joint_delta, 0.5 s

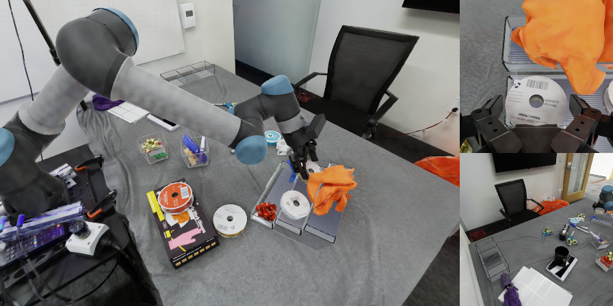R joints -216 -36 69 -149 -105 27, 743 -452 87, 19 -46 -87, -92 -39 1, 85. Camera 266 -729 617, 40 63 -67, 81 -58 -5

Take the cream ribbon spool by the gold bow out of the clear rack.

R499506493497501499500
